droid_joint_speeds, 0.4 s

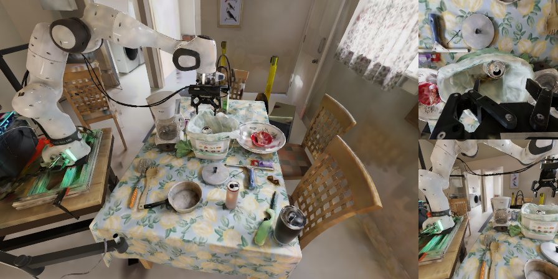R joints -2 33 -13 -81 7 114 -79, 695 -152 323, -1 0 -100, -90 44 0, 87. Camera 465 -901 778, 25 75 -62, 95 -31 0

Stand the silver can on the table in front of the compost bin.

[-0.08, -0.08, 0.06, -0.35, 0.22, 0.42, -0.19, 0.00]
